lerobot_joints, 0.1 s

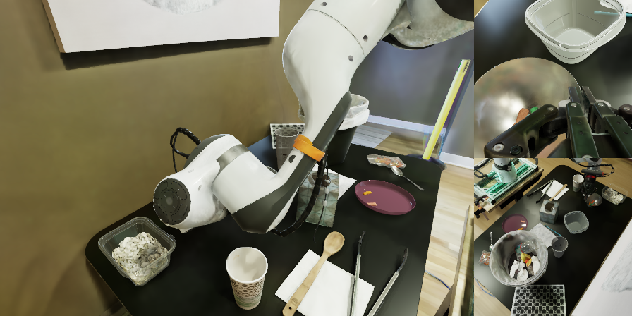R joints 20 52 21 -92 -73 102 -29, 602 224 118, 36 -71 -61, -93 -36 -12, 5. Camera 203 603 545, 63 -63 -46, -72 -70 -3
{"j1.pos": 19.9, "j2.pos": 52.0, "j3.pos": 21.3, "j4.pos": -92.5, "j5.pos": -72.9, "j6.pos": 102.4, "j7.pos": -28.6, "grip.pos": 6}

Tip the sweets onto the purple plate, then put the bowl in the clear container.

{"j1.pos": 19.9, "j2.pos": 52.1, "j3.pos": 21.6, "j4.pos": -91.9, "j5.pos": -71.2, "j6.pos": 101.2, "j7.pos": -30.2, "grip.pos": 0}
